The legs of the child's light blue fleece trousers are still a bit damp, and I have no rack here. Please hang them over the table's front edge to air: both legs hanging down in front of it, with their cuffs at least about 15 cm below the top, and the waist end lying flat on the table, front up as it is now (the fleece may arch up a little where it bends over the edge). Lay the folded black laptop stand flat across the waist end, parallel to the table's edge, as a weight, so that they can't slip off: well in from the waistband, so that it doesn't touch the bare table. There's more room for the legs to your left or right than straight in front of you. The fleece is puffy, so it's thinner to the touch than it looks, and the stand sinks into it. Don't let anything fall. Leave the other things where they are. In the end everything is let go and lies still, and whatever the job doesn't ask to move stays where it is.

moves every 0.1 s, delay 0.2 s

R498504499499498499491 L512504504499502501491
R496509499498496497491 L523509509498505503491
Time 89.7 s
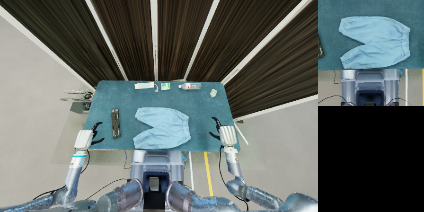C569 R584651273451569553496437578098e613594194 L406656264540580545501451587097e378587194

R492515498496493495481 L539514515496508503481
R489519497495491494485 L548517519495509504484
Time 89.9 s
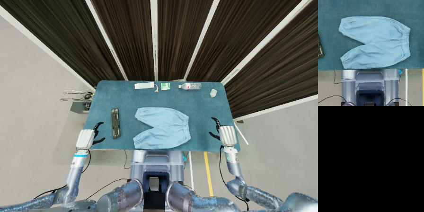C569 R584652273451570552494438578094e613594194 L409657265539581543503452588093e378588195

R489521496494490492481 L554518520496510504481
R489522496494490492486 L553519520496510504487
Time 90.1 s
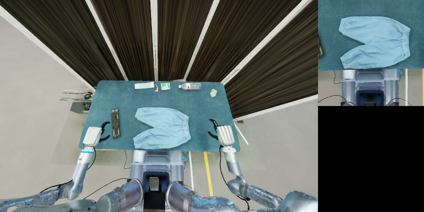C569 R582655273451573547488441580079e613594195 L418660268538584538511455589077e378590199

R489522496494489492482 L553518520495510504483
R488523496495489492487 L553518519495510504488
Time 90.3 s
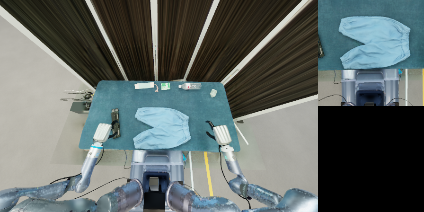C569 R580660272452578540479445581064e613594197 L428665272537587533519458589063e379594205

R488523496495490491485 L553518519496510505486
R487524496495490491489 L553519519496509505490
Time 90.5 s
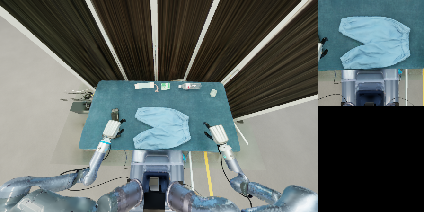C569 R577664271454582534470450581050e612594199 L439668277536589527527462589050e381599212

R487523496495490491488 L553518520496509505489
R488523496495490491492 L553518520496509505492
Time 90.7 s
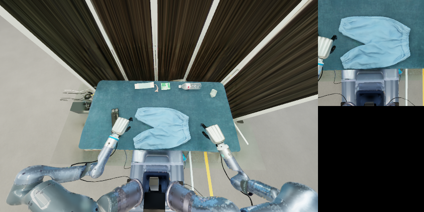C569 R575669270457586527461455580039e612594202 L450673280533592522535466587038e384603219

R487523496495490491489 L553517520496509505490
R487523496496490490492 L554517519496509506493
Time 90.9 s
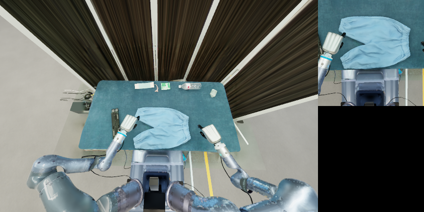C569 R572673270461590522452460578030e612594204 L460676284530594518542470586030e390607228

R486523495496490490490 L554516519497509506491
R487523495496490490493 L554516518497509506493
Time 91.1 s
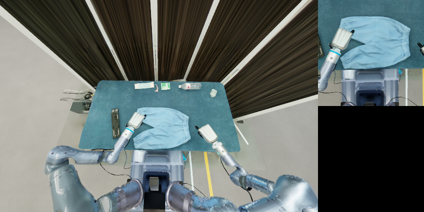C569 R570678269466593516444466576021e611594207 L471680289526596513549475583022e397610236

R487523495496491491495 L553517519497509506495
R486523495496491490500 L554517519497509506500
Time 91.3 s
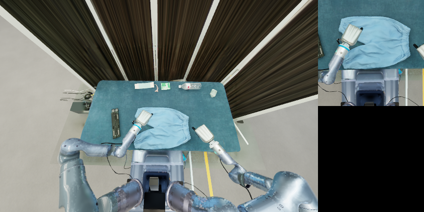C569 R567683268472595511437473572013e610595209 L482684293522597510556479580014e406611244

R486525495496491490494 L553519518497509507500
R486526496497491491500 L553520518497509507500
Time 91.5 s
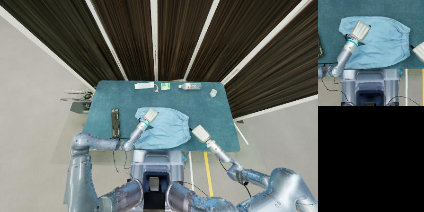C569 R565687267479597507430480569007e609596212 L493688297518598507562483577008e416611249

R489527496498492491500 L550523516498509507496
R491527497498493491500 L549525515498509507500
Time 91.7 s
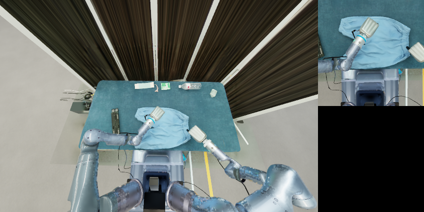C569 R562692266485599504425486564000e608597214 L503692301513599504567488573007e427611253

R493525497498495493500 L541525511498507506500
R494522498498496495500 L534524509499506505500
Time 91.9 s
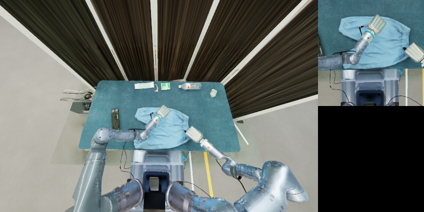C569 R560698266492600502420492560000e607599216 L513697305508600502572493569000e437612255

R496516498499497496500 L523520506499505504500
R497511499500498497500 L517514503499504503500
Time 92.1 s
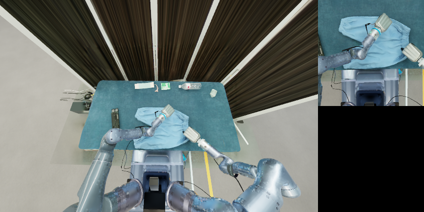C569 R558703265497600501418497557000e606602218 L521702308504600501576497565000e447615254

R499506500 L509507502
R500502500 L503502500
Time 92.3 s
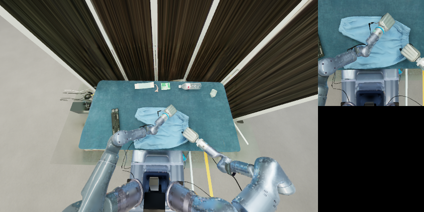C569 R558705265499600501417499555000e606604219 L525706309501600500578499563000e453617252

R500501501
hold
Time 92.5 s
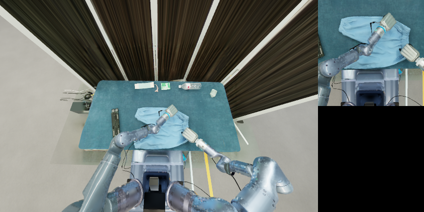C569 R557706265500600501416500555000e605604219 L527707309500600500578500562000e455618251

hold
hold
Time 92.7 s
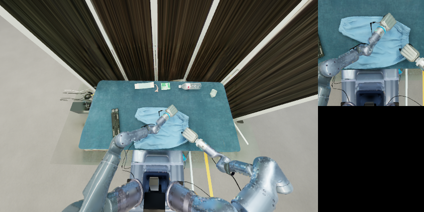C569 R557706265500600501416500555000e605605219 L527707309500600500578500562000e455619251

hold
R500506500 L500506500
R500511500 L500511500
R499512499 L500512498
R500509498 L501509499
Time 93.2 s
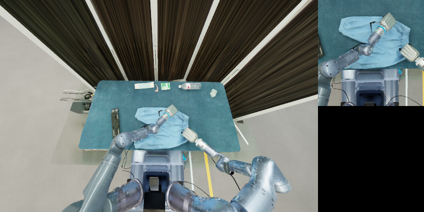C569 R558708265500600501417500555000e605606219 L527708309500600500578500562000e455620250

R500507498 L500507500
R500507499 L500507499
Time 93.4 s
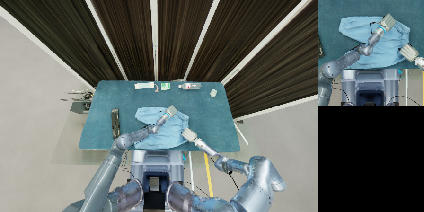C569 R557710265500600501417500555000e604608219 L527710309500600500578500562000e456622249

R500506499 L500506499
R500506498 L501506499
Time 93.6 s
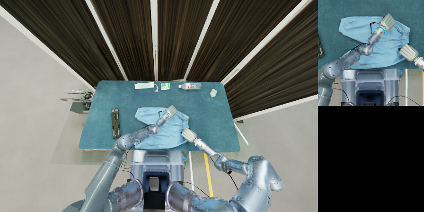C569 R557712265500600501417500555000e604609219 L527712309500600500578500562000e456623248

R500507498 L501507498
R501507497 L500507497
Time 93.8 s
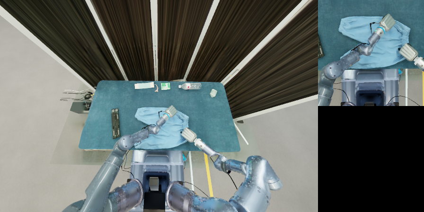C569 R557712266500600501417499555000e603610219 L527712310500600500578500562000e457624247

R501505497 L500505497
R501504497 L500503497e504497501
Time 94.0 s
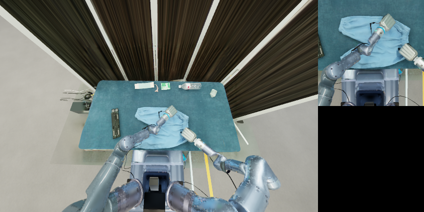C569 R557713266500600501417499555000e603611219 L527713310501600501578499563000e458625247

R501504496 L500503497e504497501
R501503496 L500503497
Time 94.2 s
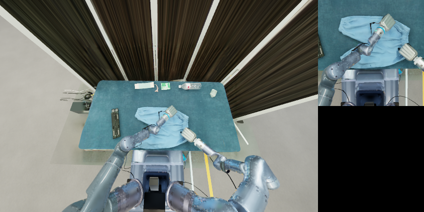C569 R557713266500600502416499555000e603612219 L527714310501600500578499563000e458626246

R501503496 L500502496
R501504496 L500502497
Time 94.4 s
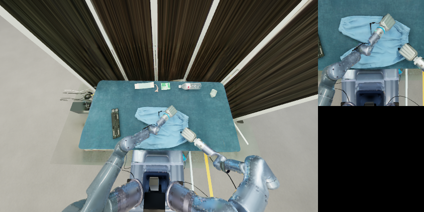C569 R557713266500600502416499555000e603612219 L527714310501600501578499563000e459625247

R501504496 L500503497
R501503496 L500502498
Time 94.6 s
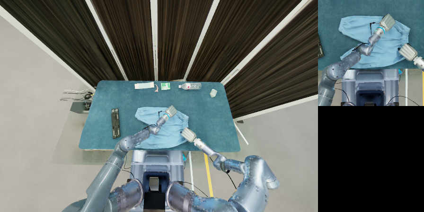C569 R557713266500600502416499555000e603612219 L527714310500600501578499562000e458625247

R501503496 L500502498
R501504496 L500502498
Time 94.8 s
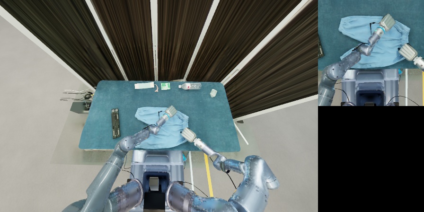C569 R557713266500600502416499555000e603612219 L527714310501600500578499563000e459625247

R501504496 L500502497
R501503496 L500502497
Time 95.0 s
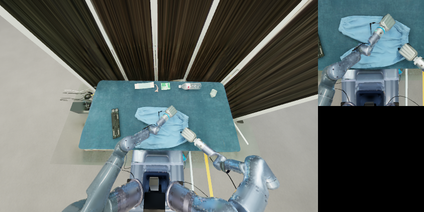C569 R557713266500600502416499555000e603612219 L527714310501600500578499563000e459625246

R501503496 L500501498
R502504496 L500502498
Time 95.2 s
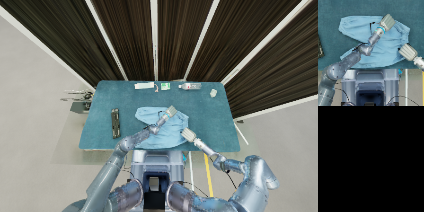C569 R557713266500600502416499555000e603612219 L527714310501600501578499562000e459625246

R502504496 L500502497
R503503505 L492502499
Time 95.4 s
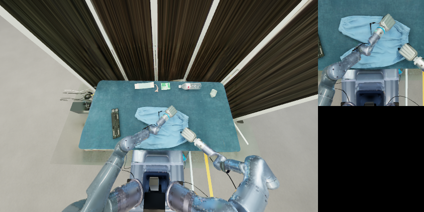C569 R557713266499600502417499555000e603612219 L527714310501600500578499563000e459625246

R505503515 L484503500
R505504527 L473503501
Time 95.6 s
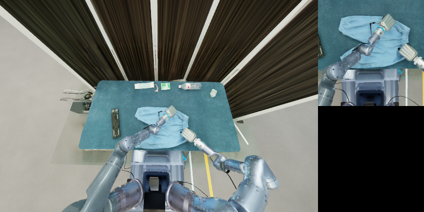C569 R557713266499600501417498555000e603612219 L526714310501600500578499562000e458625247

R504504533 L467502500
R504504526 L474503499
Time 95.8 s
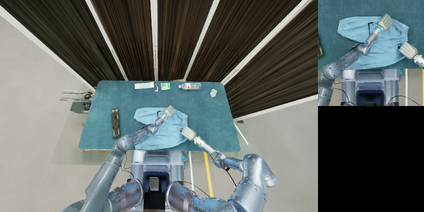C569 R557713270498600501417498555000e602612222 L523714310501600500578499562000e454625248

R500504525 L474503497
R495504529 L468502495
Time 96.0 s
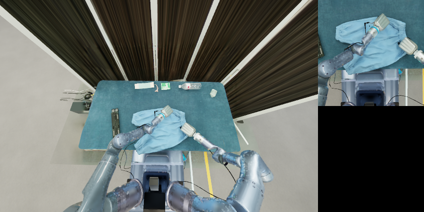C569 R557713277498600501416498555000e599612225 L517714311501600500578499562000e448624250

R495504523 L473503496
R491504521 L473503494
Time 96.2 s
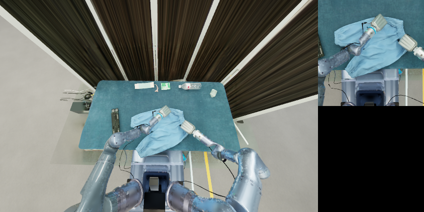C569 R556713283498600501416498555000e598612228 L512714310501600500578499562000e444623250

R486504525 L468503491e477492502
R488504520 L473503493e483492502
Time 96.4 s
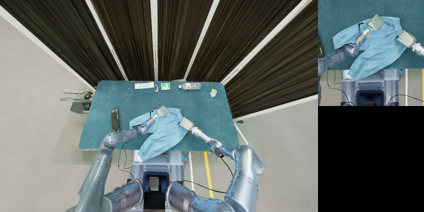C569 R555713288499600502416498555000e595613231 L507714309501600500578499562000e439622251

R485504518 L474503492
R480504521 L469503489
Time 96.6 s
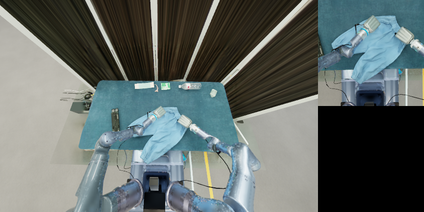C569 R552713293499600502416498555000e592613233 L501714308501600500578499562000e434621251

R483504516 L474503491
R482505515 L476503490
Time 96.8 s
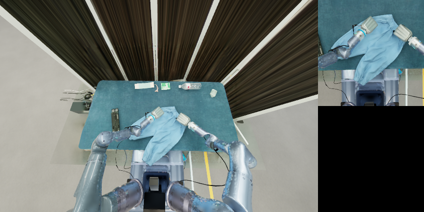C569 R548713298499600502417499555000e590614235 L497714306501600500578499562000e431620251

R477505519 L473503488
R480504514 L477503490
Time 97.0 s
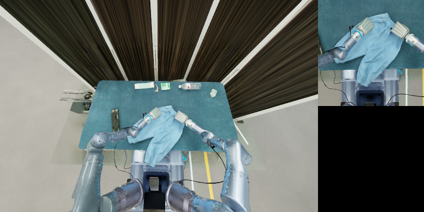C569 R545713302499600502417498555000e586615238 L492714305501600501578499562000e426619250

R479505511 L478503489
R474505515 L475503486
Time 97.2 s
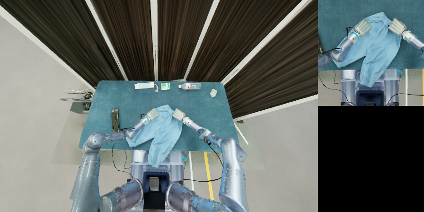C569 R540713306499600502417499555000e583616240 L487714303501600501578499562000e422619249

R478505511 L479503488
R477505508 L480503487
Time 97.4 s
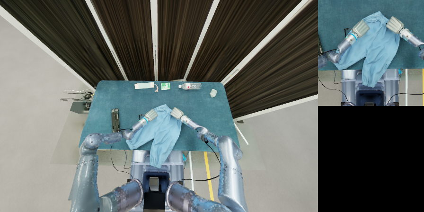C569 R536713310499600502417499555000e579617242 L484714301501600501578499562000e419618248

R472505510 L477503484
R475505506 L480503487
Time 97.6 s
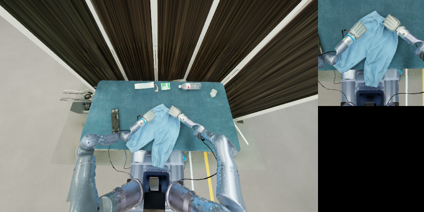C569 R531713313500600502417498555000e575618244 L480714299501600501578499562000e416618247

R474505504 L481503485
R469505505 L478503481
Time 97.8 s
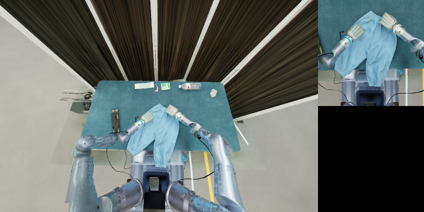C569 R526713316500600502417499555000e571619245 L476714296501600501578499562000e413617246

R474505502 L481503485
R473505499 L481503484
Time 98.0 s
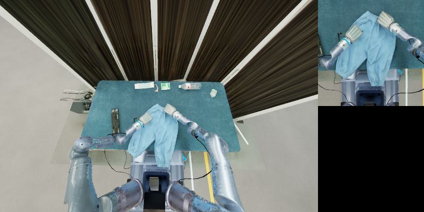C569 R521713318500600502417499555000e568619246 L473714294501600501578499562000e410617244

R467505498 L479503479
R472505496 L482503482
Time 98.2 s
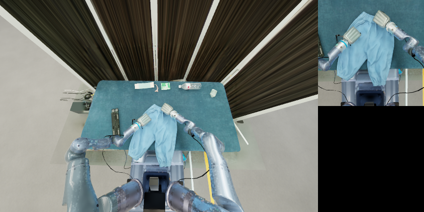C569 R515713319500600502417499555000e564620247 L470714291501600501578499562000e407616242

R473505488 L479503481
R470505483 L473503476
